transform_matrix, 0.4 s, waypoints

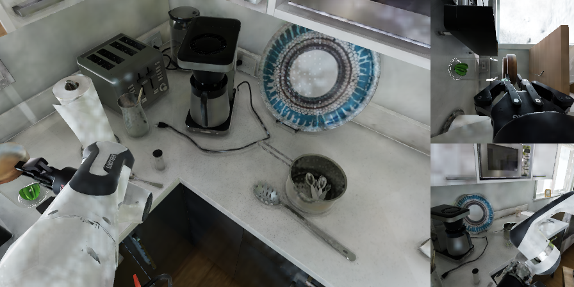R 409 483 239, 12 99 1, 0 -1 100, 25. Camera 119 -63 823, 62 12 -78, 18 -98 0
matrix: -0.993 0.002 0.116 0.409 0.116 -0.012 0.993 0.483 0.003 1.000 0.012 0.239; gripper: 0.025

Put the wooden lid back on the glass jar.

matrix: -0.993 0.002 0.120 0.432 0.120 -0.004 0.993 0.536 0.002 1.000 0.004 0.233; gripper: 0.000
